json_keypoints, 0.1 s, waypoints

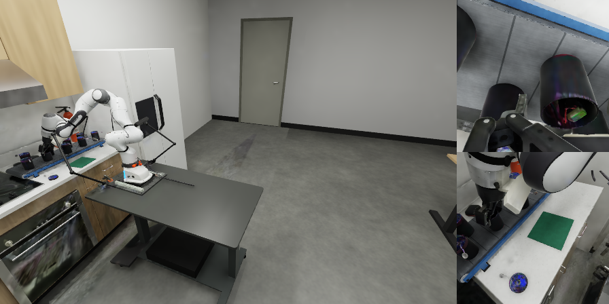R 633 203 302, 39 13 -91, -34 94 -2, 83. Camera -1264 1089 1081, 33 -83 -45, -93 -37 0
{"arm": {"points": [586.1, 188.3, 411.2, 650.6, 154.9, 302.8, 616.0, 251.7, 301.1]}}

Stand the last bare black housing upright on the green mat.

{"arm": {"points": [599.7, 195.0, 400.5, 664.2, 163.4, 291.4, 629.1, 260.5, 291.4]}}
